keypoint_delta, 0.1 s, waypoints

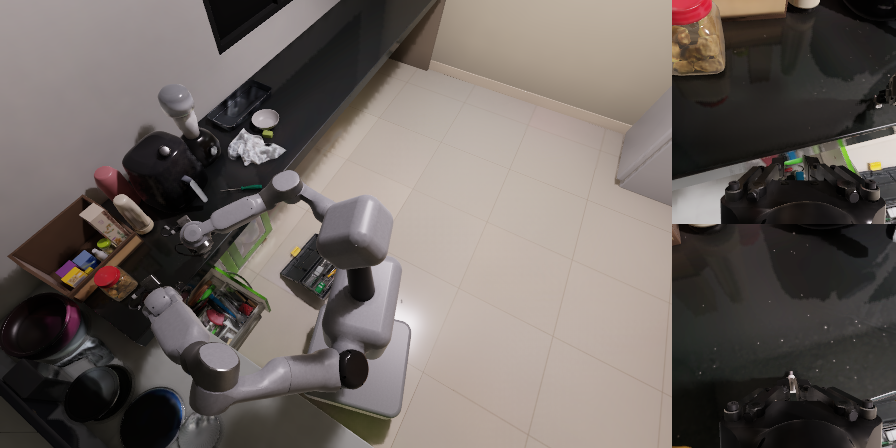R -556 1240 649, -29 91 30, 72 0 70, 6. L -586 1183 446, -30 83 47, 71 -14 69, 20. Camera 1253, 0 85 53, 100 0 0

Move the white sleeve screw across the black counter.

R501503500503499504493499496 L501500500495501497502500503
